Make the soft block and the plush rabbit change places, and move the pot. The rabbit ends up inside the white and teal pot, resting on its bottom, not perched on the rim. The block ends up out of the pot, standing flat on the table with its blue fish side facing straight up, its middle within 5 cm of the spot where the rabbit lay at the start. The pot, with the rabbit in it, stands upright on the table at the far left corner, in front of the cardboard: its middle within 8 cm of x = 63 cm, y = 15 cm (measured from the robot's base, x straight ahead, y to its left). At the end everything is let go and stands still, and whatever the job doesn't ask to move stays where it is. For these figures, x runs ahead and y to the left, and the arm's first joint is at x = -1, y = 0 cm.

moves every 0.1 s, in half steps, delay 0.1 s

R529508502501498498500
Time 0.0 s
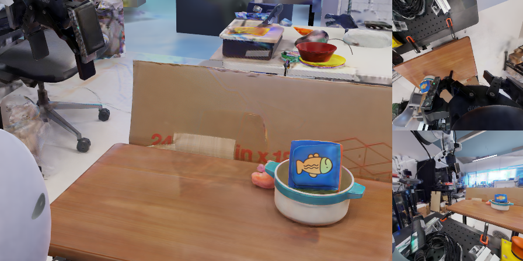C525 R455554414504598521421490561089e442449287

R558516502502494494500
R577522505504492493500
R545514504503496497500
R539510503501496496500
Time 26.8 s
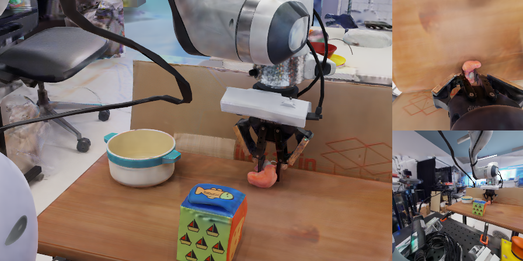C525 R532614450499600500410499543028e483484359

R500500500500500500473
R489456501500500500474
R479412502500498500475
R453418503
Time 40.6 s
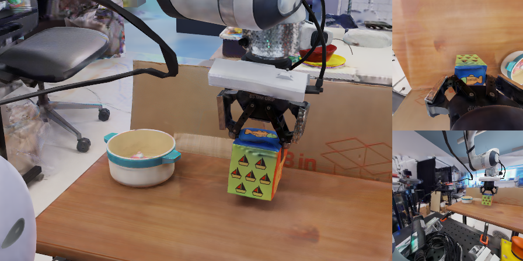C525 R525598437497600503407496536067e478467345

R521496537
R511504526
R509512519
R510516517
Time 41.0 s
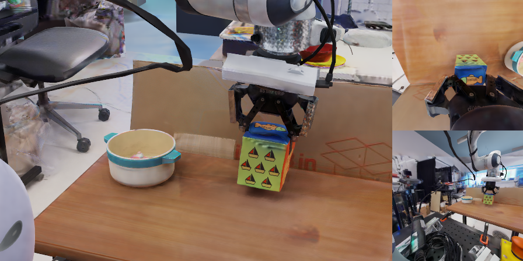C525 R529599444496600503407495536066e481472350

R510512517
R506506514502500501490
R507504512
R505506512
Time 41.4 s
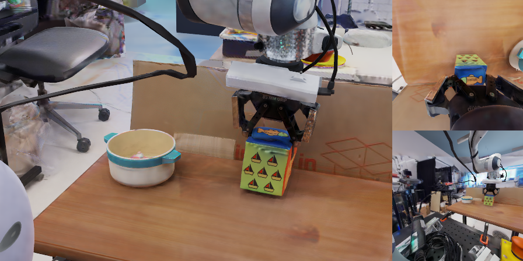C525 R531602446496600503407495536066e482476352

R507506512
R504504514
R504500509
R501496504
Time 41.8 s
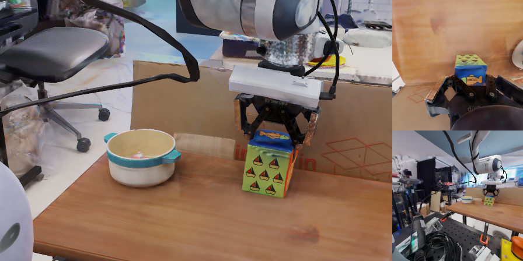C525 R532604448496600504407495536066e483478354

R499496502
R499496502
R499496502
R499496502
R499496502
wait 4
R500498500500500500523
R500498500500500500523
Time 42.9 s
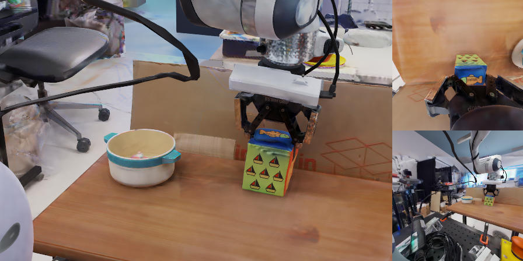C525 R532604449496600504407495536066e483478354

R500500500500500500523
R500500500500500500515
R500462500500500500505
R501424498
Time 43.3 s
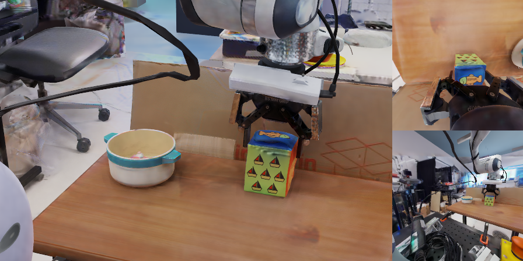C525 R532603449496600504407495536089e483477353

R499398498
R501406496
R502420499
R502416499
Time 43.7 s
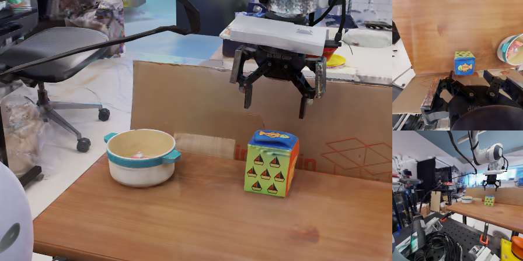C525 R532584449496600504407494536089e480470348

R501448498
R501486498
R504516501
R505508504
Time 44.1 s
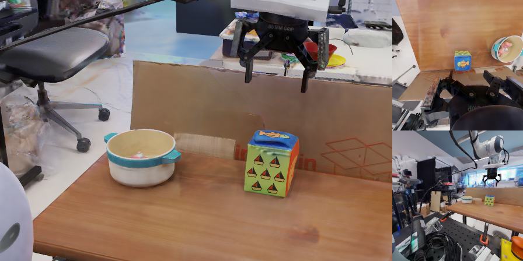C525 R531575448495600504407494536089e479467345

R502494501
R499496498
hold
hold
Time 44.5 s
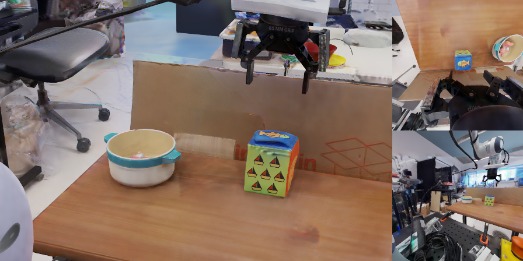C525 R532575449496600504407495536089e479468345

hold
hold
hold
hold
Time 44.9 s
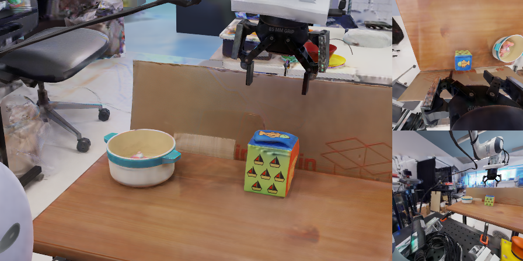C525 R532575449496600504407495536089e479468345

hold
hold
hold
hold
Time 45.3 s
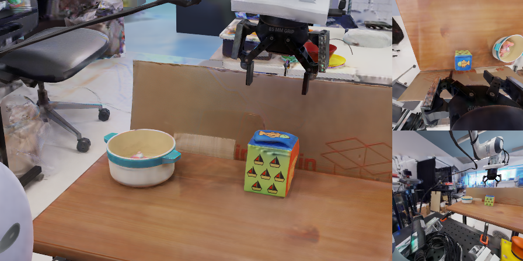C525 R532575449496600504407495536089e479468345

hold
hold
hold
hold
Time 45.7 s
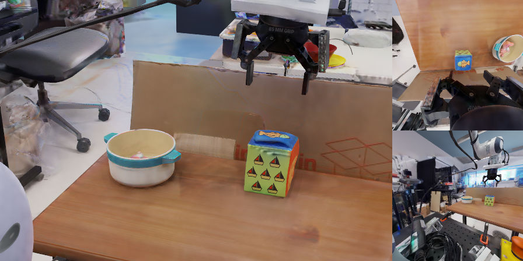C525 R532575449496600504407495536089e479468345

hold
hold
hold
hold
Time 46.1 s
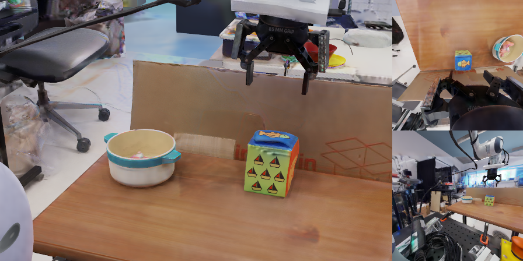C525 R532575449496600504407495536089e479468345

done
